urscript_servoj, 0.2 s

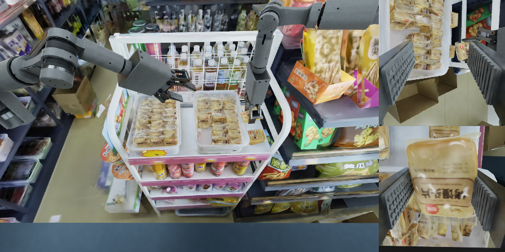R joints -3 64 8 -77 91 86 153, 506 -229 161, 0 -13 -99, -100 -2 0, 50. L joints 19 74 -40 -114 -52 71 -111, 485 8 290, 34 -66 -67, 4 -71 71, 49. Torso joints 372. Base. Head 0 52. Camera 56 -6 666, 62 0 -79, 0 -100 0
servoj([-0.0587, 1.1171, 0.1483, -1.3382, 1.5809, 1.4959, 2.6630]) # right
rq_move(97) # right
servoj([0.3267, 1.2882, -0.6998, -1.9827, -0.9102, 1.2434, -1.9335]) # left
rq_move(100) # left
set_torso([0.372])
set_base([0.000, 0.000, 0.0000])
set_head([-0.0004, 0.9023])

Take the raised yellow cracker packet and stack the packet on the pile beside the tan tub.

servoj([-0.0512, 1.1851, 0.0642, -1.3002, 1.5122, 1.5785, 2.6946]) # right
rq_move(102) # right
rq_move(96) # left
set_base([0.000, 0.000, 0.0006])
set_head([-0.0001, 0.9006])
